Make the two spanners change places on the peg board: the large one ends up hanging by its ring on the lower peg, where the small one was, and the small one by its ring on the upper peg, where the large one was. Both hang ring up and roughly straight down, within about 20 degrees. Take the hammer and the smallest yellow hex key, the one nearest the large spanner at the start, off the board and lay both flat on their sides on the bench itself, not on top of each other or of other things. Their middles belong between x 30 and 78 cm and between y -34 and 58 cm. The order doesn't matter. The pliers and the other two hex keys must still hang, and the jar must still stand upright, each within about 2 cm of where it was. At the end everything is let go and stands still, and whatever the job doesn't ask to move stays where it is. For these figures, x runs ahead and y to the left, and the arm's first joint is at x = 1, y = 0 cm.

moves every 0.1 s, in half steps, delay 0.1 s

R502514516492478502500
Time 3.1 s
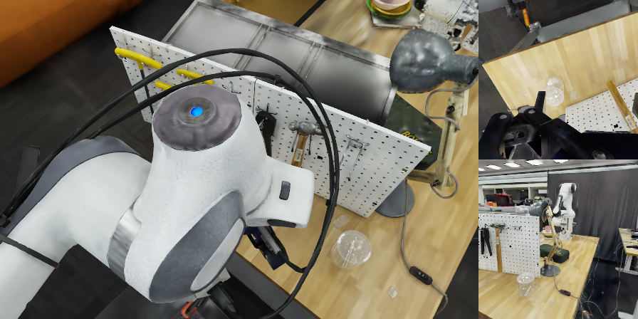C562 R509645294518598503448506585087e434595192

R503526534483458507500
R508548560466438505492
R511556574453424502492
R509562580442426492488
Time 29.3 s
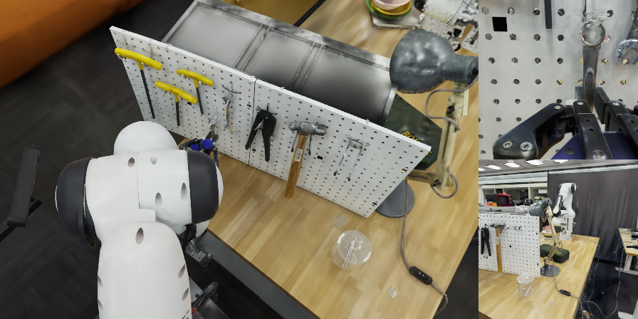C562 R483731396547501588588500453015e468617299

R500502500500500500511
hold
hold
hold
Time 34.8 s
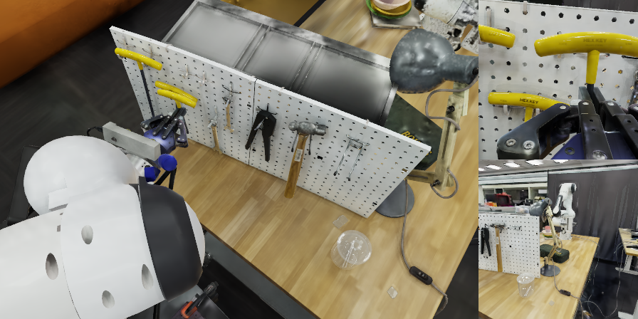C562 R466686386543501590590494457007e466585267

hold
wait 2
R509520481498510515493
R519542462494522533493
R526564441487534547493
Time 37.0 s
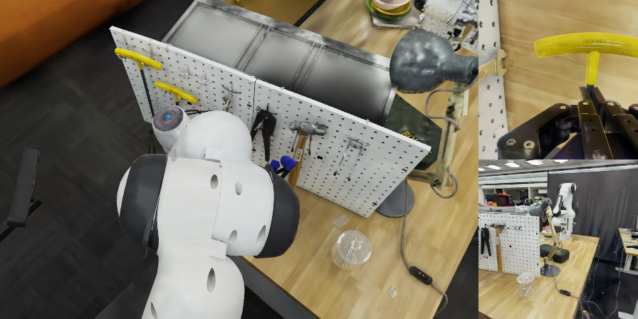C562 R468752375507599512458514410007e493607290

R499548511
R504534509
R502526506
R499510502502500499521
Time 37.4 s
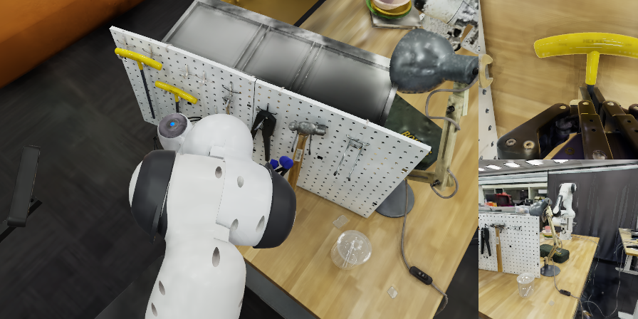C562 R468762376506599512457513411007e493614295

R499502502502500499521
R498498501500500500520
R500498500500500500511
hold
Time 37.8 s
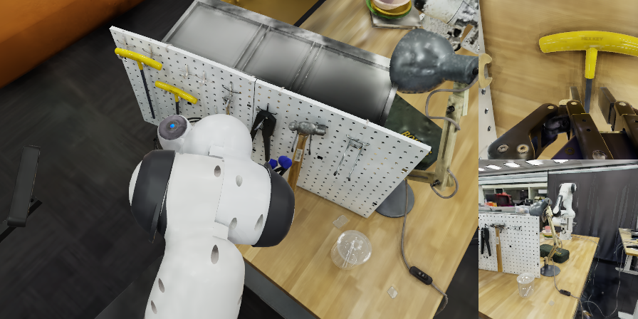C562 R468762376506599513457514411026e493614296

hold
hold
R497472495
R496444491
R505418478501492487500
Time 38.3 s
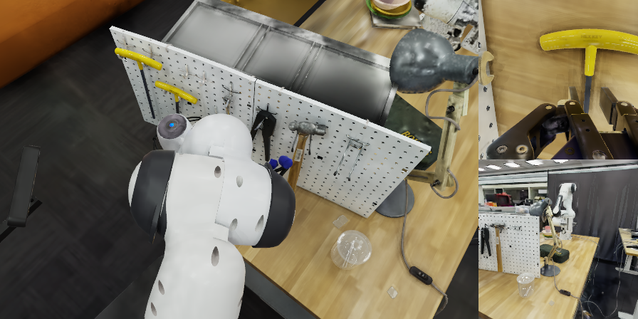C562 R467759376506599513457514411028e492612294

R512414466500484475500
R517426454503474458500
R528436449504466445500
R533444446507464440505
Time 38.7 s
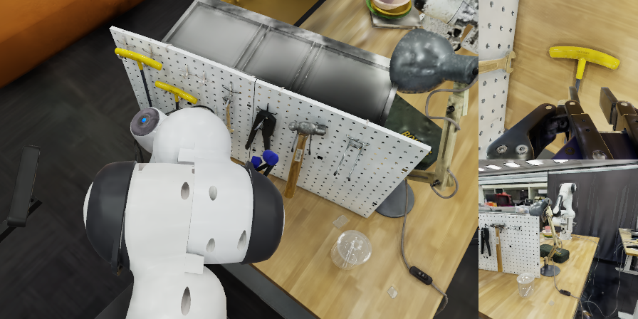C562 R470744371521597515472521406028e487599285

R534444448508462442505
R542438454508462442507
R547436452508462442500
R561428457508462444500
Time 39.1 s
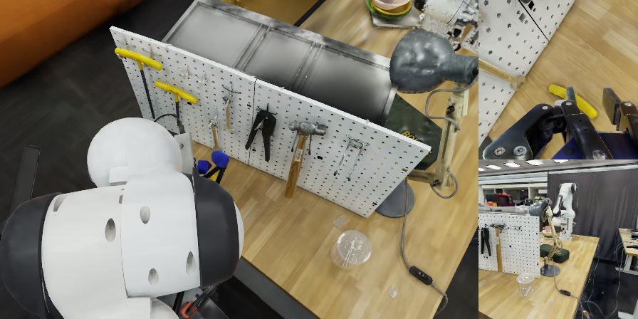C562 R479729359557575533517528405034e474588272

R572424458508462444500
R589420468507466448500
R593424476506468453500
R598424480505468455506
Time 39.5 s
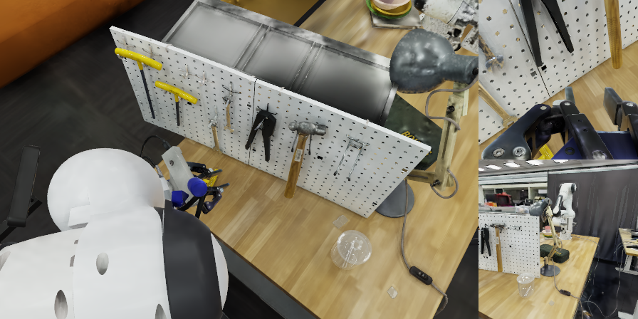C562 R495713351571547553551518416036e471581259

R600424478505468457506
R594426479504470460506
R590428482504470460500
R569448488504478470500
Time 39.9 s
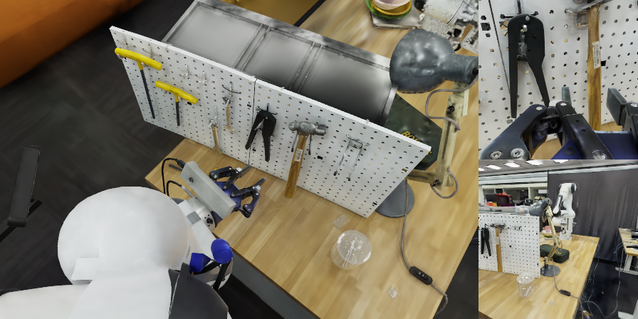C562 R515697347568522570572499430043e474577247

R547466490503484481500
R515484500502492491500
R504494499
hold
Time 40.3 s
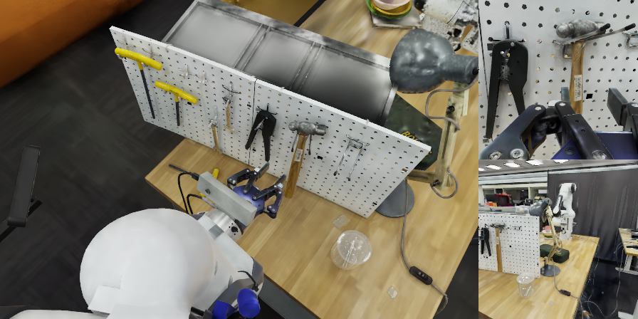C562 R524690345564512576577491437043e476575242

hold
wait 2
R513502517
R528506536
R548512558
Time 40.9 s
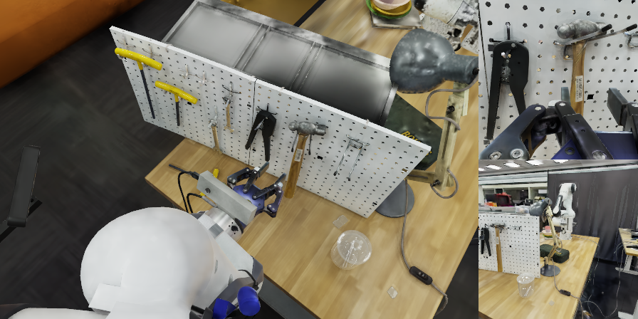C562 R525690347564512576577491437043e477576244

R556516564
R548510556
R536508544
R528506534
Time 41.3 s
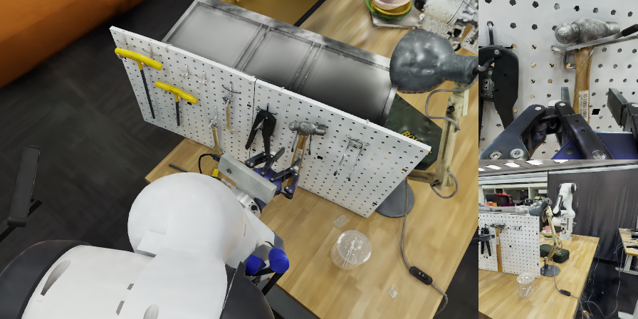C562 R535692358564512576577491437043e481579254

R530508534
R529508532
R525508531
R515504519498500501460
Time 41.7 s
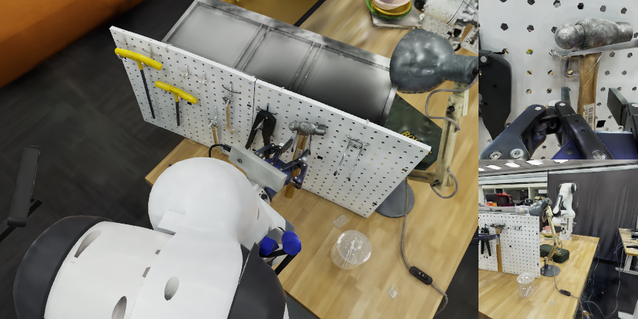C562 R540693365564512576577491437043e484581259

R508504508498500501460
R505500503500500500460
R505500503500500500469
R503500503500498500475
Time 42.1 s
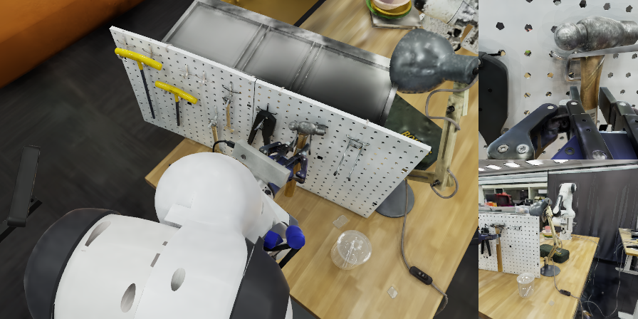C562 R542694366564512576577491437025e485582261

R503500503500498500475
R502500501500500500475
hold
hold
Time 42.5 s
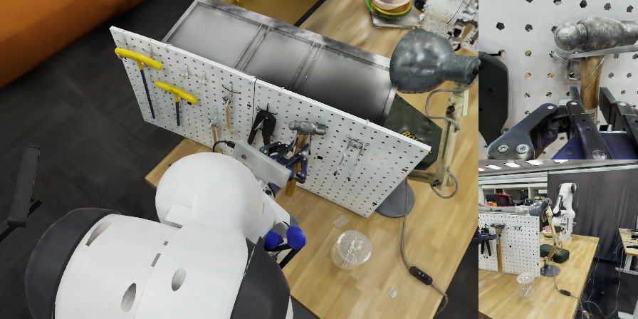C562 R542694367564512576577491437025e485582261

hold
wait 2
R501490502
R501480504
R501470502
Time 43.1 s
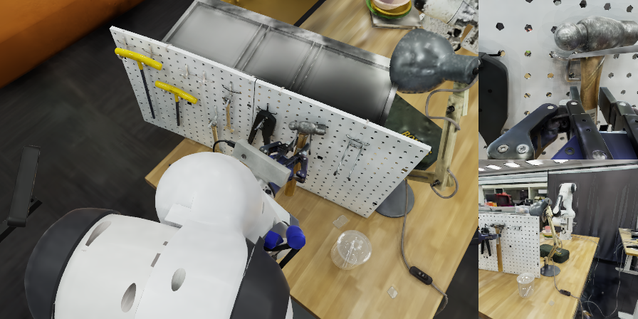C562 R542694367564513576577491437025e484582260

R499460502
R496468491
R494476479
R494484470
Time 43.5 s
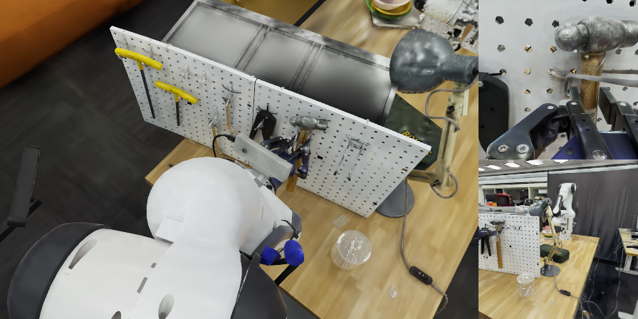C562 R542689367564513576577491437025e483580257

R494482470
R496484485
R498490492
R498494501
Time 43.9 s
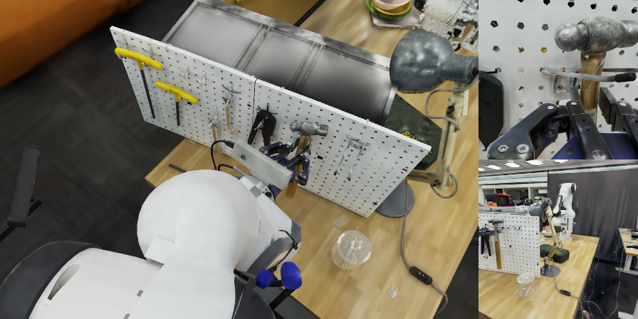C562 R541687362564513576577491437025e482578252

R498494501
R498494501
R498492501
R498494499
R498496499
hold
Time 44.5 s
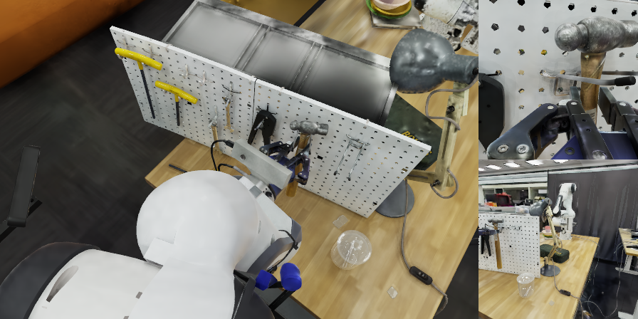C562 R541687362564513576577491437025e482578252

hold
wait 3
R495492483
R491484465
R489478451
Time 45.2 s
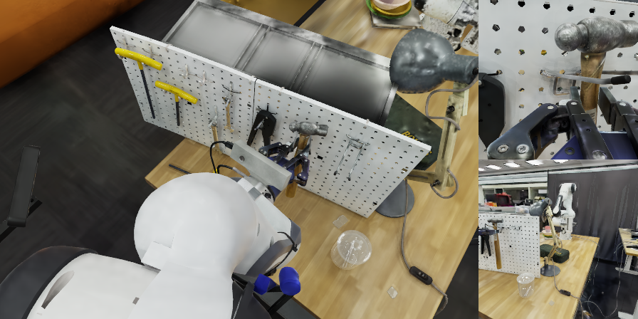C562 R541686361564512576577491437025e482578251

R489480451
R487484450
R481484445
R472484439495498497490
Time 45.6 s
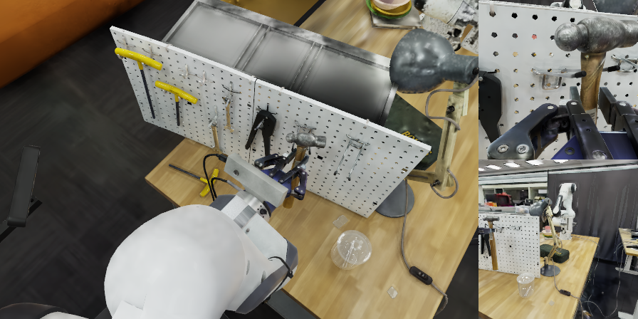C562 R537682350564512576577491437025e478575237

R467484436493496496490
R454494458472488489490
R446504483453480479490
R447508510444476477490
